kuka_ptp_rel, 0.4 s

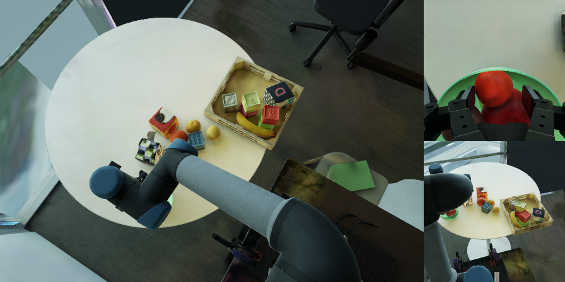R joints -182 -67 100 -123 -90 -2, 597 113 88, -1 0 -100, 0 -100 0, 52. Camera 351 57 983, 14 -24 -96, -86 -51 1

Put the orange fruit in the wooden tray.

PTP_REL {A1 0.05, A2 -1.34, A3 -1.03, A4 2.18, A5 -0.16, A6 0.07}
GRIP(83.7)
